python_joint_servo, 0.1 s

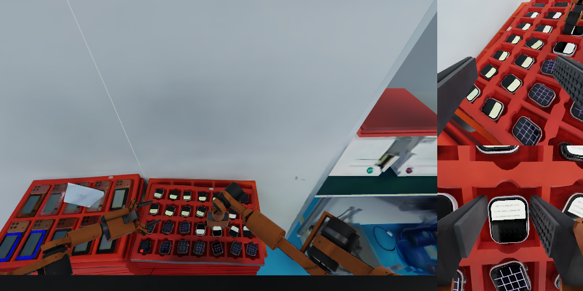R joints 138 -108 -142 -31 22 68 45, 438 8 -6, 19 2 -98, -2 -100 -3, 42. L joints -77 -46 138 -111 7 14 -6, 433 250 156, 57 -59 -56, -81 -49 -31, 72. Torso joints 390. Base. Camera 55 1 926, 69 0 -72, 0 -100 0
right.servo_j([2.415, -1.885, -2.477, -0.533, 0.375, 1.181, 0.785])
right.gripper.move(0.042)
left.servo_j([-1.342, -0.803, 2.407, -1.930, 0.114, 0.250, -0.100])
left.gripper.move(0.072)
torso.move(0.390)
base.move(0.000, 0.000, 0.000)

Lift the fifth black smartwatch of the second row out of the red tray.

right.servo_j([2.415, -1.887, -2.478, -0.530, 0.373, 1.179, 0.787])
right.gripper.move(0.029)
